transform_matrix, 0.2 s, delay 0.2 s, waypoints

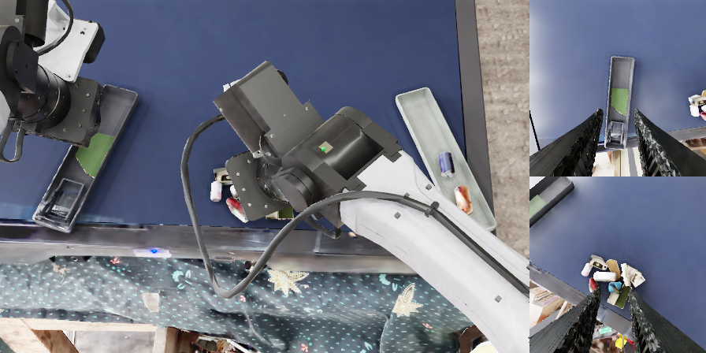R 433 58 162, 46 23 -85, 41 -91 -2, 38. L 494 273 189, 38 -8 -92, -26 -97 -2, 45. Camera -15 21 940, 50 5 -87, 1 -100 -5
right matrix: 0.784 0.412 0.464 0.433 0.341 -0.911 0.233 0.058 0.519 -0.024 -0.855 0.162; gripper: 0.038
left matrix: 0.890 -0.256 0.376 0.494 -0.244 -0.966 -0.080 0.273 0.384 -0.020 -0.923 0.189; gripper: 0.045

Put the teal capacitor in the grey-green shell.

right matrix: 0.810 0.405 0.424 0.430 0.355 -0.914 0.194 0.059 0.466 -0.007 -0.885 0.130
left matrix: 0.891 -0.255 0.375 0.494 -0.243 -0.967 -0.081 0.273 0.383 -0.019 -0.924 0.188
